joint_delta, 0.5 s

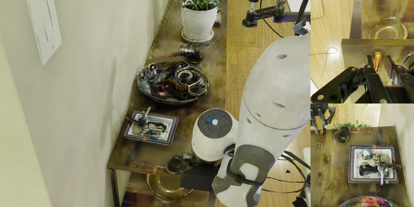R joints 35 43 -40 -145 18 180 74, 422 -197 20, 1 -44 -90, 100 0 1, 24. Camera 448 501 803, 13 -77 -62, -99 -17 0

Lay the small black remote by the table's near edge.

R528450428576510338506535
